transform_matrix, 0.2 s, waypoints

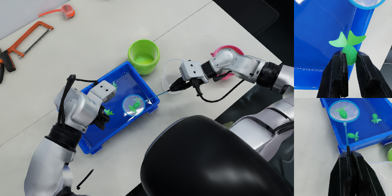R 208 -169 153, 33 76 -57, 92 -39 1, 4. L 276 47 144, -18 -20 -96, -96 -18 22, 14. Camera 96 39 726, 24 -21 -95, -66 -75 0
right matrix: 0.219 0.919 0.329 0.208 0.523 -0.395 0.755 -0.169 0.824 0.006 -0.567 0.153; gripper: 0.004
left matrix: 0.218 -0.960 -0.178 0.276 -0.963 -0.181 -0.202 0.047 0.161 0.216 -0.963 0.144; gripper: 0.014

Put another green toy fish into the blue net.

right matrix: 0.212 0.918 0.336 0.208 0.525 -0.397 0.752 -0.169 0.824 0.017 -0.566 0.153; gripper: 0.000
left matrix: 0.065 -0.983 -0.169 0.272 -0.979 -0.029 -0.204 -0.002 0.196 0.179 -0.964 0.145; gripper: 0.007
